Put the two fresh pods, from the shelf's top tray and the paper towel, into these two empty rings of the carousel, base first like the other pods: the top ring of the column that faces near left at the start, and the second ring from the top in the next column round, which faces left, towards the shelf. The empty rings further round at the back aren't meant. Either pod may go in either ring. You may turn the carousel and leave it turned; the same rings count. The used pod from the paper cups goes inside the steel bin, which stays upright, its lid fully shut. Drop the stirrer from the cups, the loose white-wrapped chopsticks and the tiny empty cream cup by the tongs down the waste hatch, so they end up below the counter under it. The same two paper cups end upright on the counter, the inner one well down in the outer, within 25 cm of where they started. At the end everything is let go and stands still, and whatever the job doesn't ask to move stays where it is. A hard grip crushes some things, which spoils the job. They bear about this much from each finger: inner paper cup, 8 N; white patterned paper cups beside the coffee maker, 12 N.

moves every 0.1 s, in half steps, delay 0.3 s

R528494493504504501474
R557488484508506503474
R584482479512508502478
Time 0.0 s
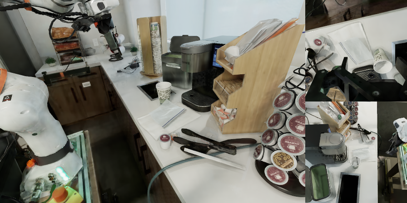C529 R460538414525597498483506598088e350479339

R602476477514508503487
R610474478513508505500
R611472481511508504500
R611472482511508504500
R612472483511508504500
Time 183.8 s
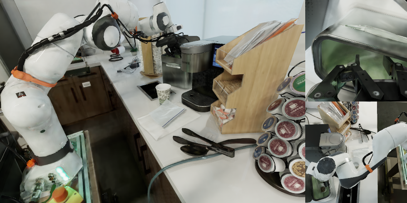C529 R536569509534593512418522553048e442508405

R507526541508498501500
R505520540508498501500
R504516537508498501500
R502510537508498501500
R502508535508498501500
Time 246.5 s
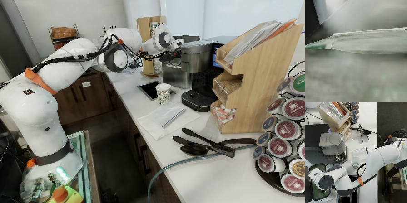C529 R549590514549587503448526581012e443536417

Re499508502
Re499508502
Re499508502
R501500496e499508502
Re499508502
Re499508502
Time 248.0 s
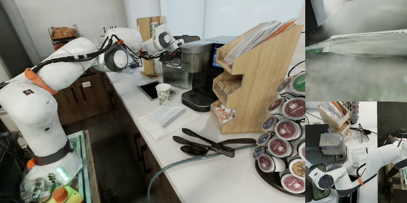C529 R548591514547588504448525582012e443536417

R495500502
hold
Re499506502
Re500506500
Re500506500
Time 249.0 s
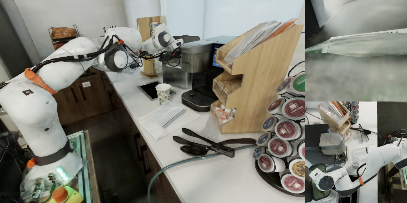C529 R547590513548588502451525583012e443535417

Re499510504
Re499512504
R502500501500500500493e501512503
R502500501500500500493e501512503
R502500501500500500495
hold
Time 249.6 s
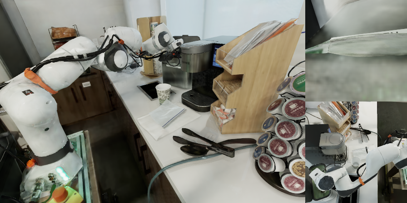C529 R547590513548588501451525583011e443535417

hold
hold
R501500504
R501500504
R502500505
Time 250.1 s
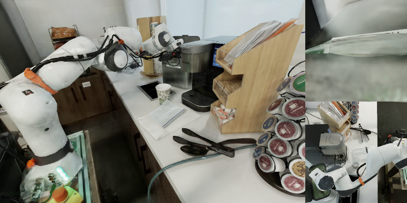C529 R547590513548588501451526583005e443535417

R502500505
R502500505
R502500505
R501500504
hold
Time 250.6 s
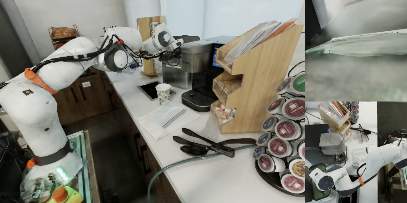C529 R547590512548588501452526584005e443535417

hold
hold
R497496501
R496490501
R496490501
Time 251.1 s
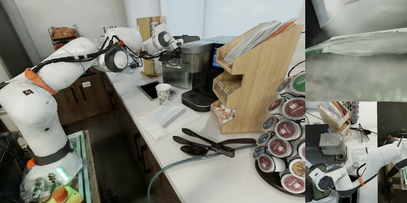C529 R547590513548588501451526584005e443536417

R496490501
R496490499
R499490497
R499490497
R499490497
R499492497
R498500495
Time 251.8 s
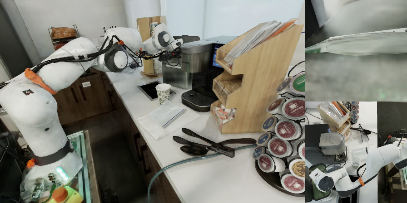C529 R547590513548588501451526583005e442535417

R496508494
R496512494
R498510495
R499506497
hold
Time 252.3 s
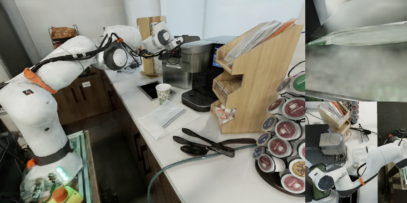C529 R547588513548588502451525583005e442533417

hold
hold
hold
hold
hold
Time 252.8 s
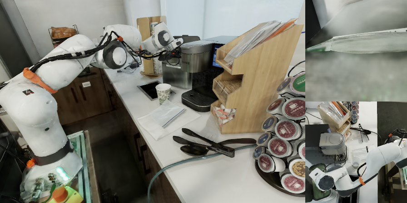C529 R547589513548588501450525583005e442532416

hold
R499488504504502499495
R496476505507504498514
R492466505510502497500
R487462502511502498500e485416482
R477460498510496497494
R472460494508492496486
R465462492505484493488
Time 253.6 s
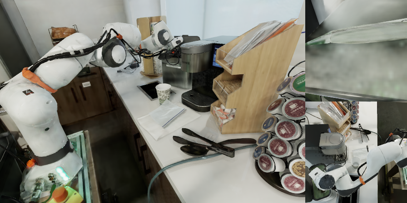C529 R547586514549587505451523585016e442529416

R459462489503478492500
R453462487502472490500
R452462487499468491500
R459474485498474493500
R469486485497482497495
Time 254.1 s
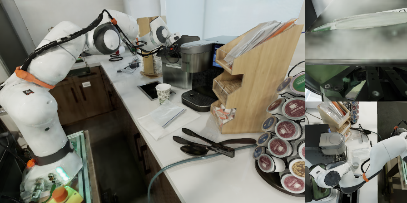C529 R545578516553584515447519582005e439515412

R481496487496488499514
R489502490496492499500
R496502494496492499500
R499500497496494499491
R501498498496496499485
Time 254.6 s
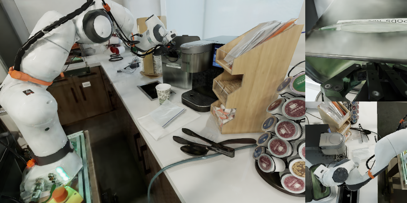C529 R540574515553582521440520577005e435504408

R503496499498498499489
hold
hold
hold
hold
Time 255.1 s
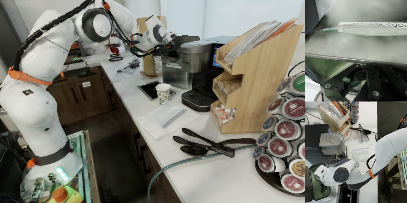C529 R539574515553582521437521575005e435503407

hold
R499496502492486499495
R501490503485472501514
R503484503478462501500
R506480502477458500500
R507478505474456501493
R504480506474456501486
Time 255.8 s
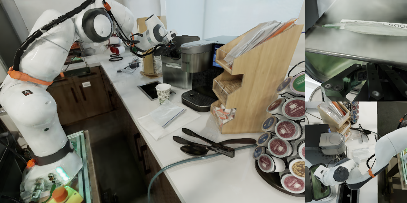C529 R539574515552582522431525568008e436503406

R505482510475456504490
R506484513475456504500
R507488515477454504500
R508492518476454506500
R510496520478454507495
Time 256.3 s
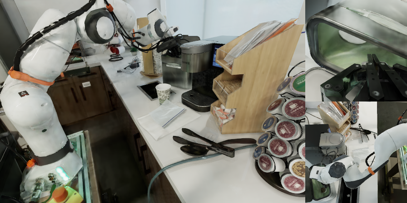C529 R539569514547585522416536541005e438503404

R511496521478454507514
R511496523479454505500
R511496523481454506500
R509502522487468506492
R509508522495482507486
